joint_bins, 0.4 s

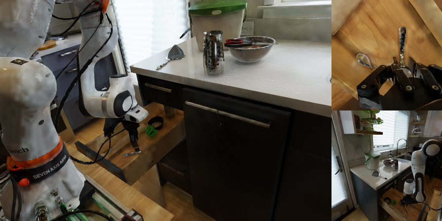R joints 17 42 -2 -148 -10 190 65, 358 105 -270, -1 0 -100, 66 76 0, 31. Camera -87 -564 360, 61 61 -51, 65 -75 -13

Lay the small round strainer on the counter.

128 136 128 133 129 131 128 90
